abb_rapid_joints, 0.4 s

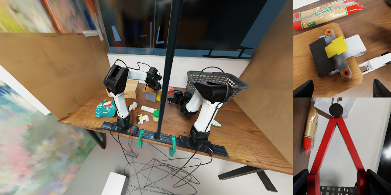R joints 18 100 19 78 -4 -99, 380 -111 158, 92 38 -7, -1 19 98, 68. L joints -25 89 65 -21 4 2, 393 61 189, 61 -34 -71, -48 -88 1, 70. Camera -296 9 621, 76 17 -63, 22 -98 0
T_ROB_R: MoveAbsJ [18.4,100.0,18.5,78.0,-4.2,-98.9], vmax, fine, tool0;
T_ROB_R: g_MoveTo 68.1;
T_ROB_L: MoveAbsJ [-24.6,89.5,64.8,-20.9,3.7,1.7], vmax, fine, tool0;
T_ROB_L: g_MoveTo 70.0;

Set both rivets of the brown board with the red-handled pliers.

T_ROB_R: MoveAbsJ [17.5,99.9,17.0,78.2,-5.5,-99.0], vmax, fine, tool0;
T_ROB_R: g_MoveTo 67.2;
T_ROB_L: g_MoveTo 70.4;
